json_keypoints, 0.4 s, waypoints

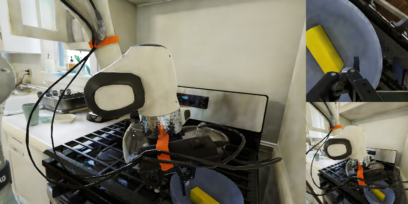R 251 -336 88, 14 -15 -98, -58 79 -21, 49. Camera -78 -452 390, 85 47 -22, 49 -87 4
{"arm": {"points": [234.4, -317.6, 205.4, 271.0, -363.1, 95.1, 230.9, -309.1, 80.9]}}

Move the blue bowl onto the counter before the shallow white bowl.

{"arm": {"points": [233.9, -318.2, 193.4, 253.6, -345.5, 77.8, 241.6, -329.5, 73.8]}}
